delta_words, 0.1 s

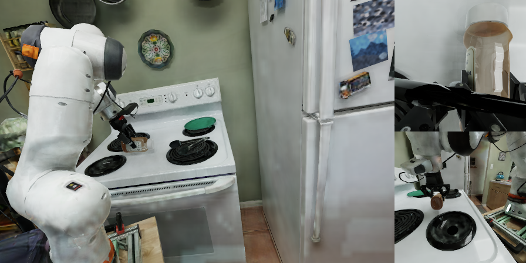R -378 407 940, 36 93 -1, 1 -1 -100, 48. Camera 466, -6 38 92, 99 16 0

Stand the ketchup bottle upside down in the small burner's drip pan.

R left 22 up 57 near 16 tipnear 1 ccw 2 tipleft 18 close 40
